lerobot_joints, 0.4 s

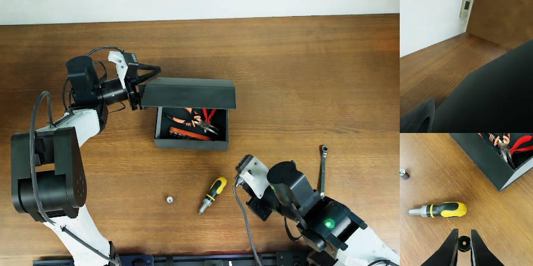R joints 39 47 26 -26 -6 -7, 186 -74 125, 45 51 -73, 75 -66 0, 12. L joints 4 114 61 29 73 9, 447 123 171, 34 -93 -12, -90 -36 26, 67. Camera 28 29 896, 35 0 -94, -3 -100 -1
{"right_j1.pos": 39.5, "right_j2.pos": 46.9, "right_j3.pos": 25.5, "right_j4.pos": -26.5, "right_j5.pos": -6.0, "right_j6.pos": -6.9, "right_grip.pos": 13, "left_j1.pos": 4.1, "left_j2.pos": 114.4, "left_j3.pos": 61.1, "left_j4.pos": 29.1, "left_j5.pos": 73.2, "left_j6.pos": 8.9, "left_grip.pos": 69}

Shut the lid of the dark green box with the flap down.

{"right_j1.pos": 39.5, "right_j2.pos": 46.9, "right_j3.pos": 25.5, "right_j4.pos": -26.5, "right_j5.pos": -6.0, "right_j6.pos": -6.9, "right_grip.pos": 0, "left_j1.pos": 8.3, "left_j2.pos": 113.4, "left_j3.pos": 47.3, "left_j4.pos": 34.4, "left_j5.pos": 72.2, "left_j6.pos": 16.0, "left_grip.pos": 79}
